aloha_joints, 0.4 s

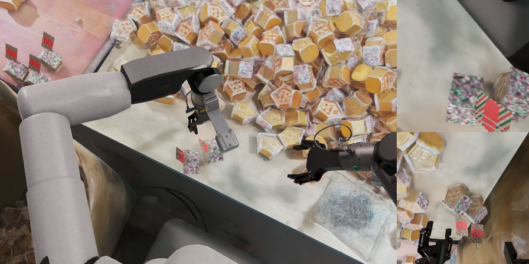R joints 102 42 -117 -90 -126 -14 -55, 411 -51 210, -12 57 -81, -98 -20 0, 65. L joints -83 44 103 -82 -4 -3 -72, 435 200 93, -8 -9 -99, -78 63 0, 56. Camera 106 55 1101, 28 14 -95, 45 -89 0
[-1.446, 0.769, 1.802, -1.437, -0.073, -0.044, -1.256, 0.80, 1.779, 0.738, -2.039, -1.574, -2.205, -0.244, -0.965, 0.92]

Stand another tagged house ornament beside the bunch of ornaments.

[-1.486, 0.727, 1.871, -1.429, -0.080, -0.113, -1.230, 0.82, 1.779, 0.738, -2.039, -1.574, -2.205, -0.244, -0.965, 0.93]
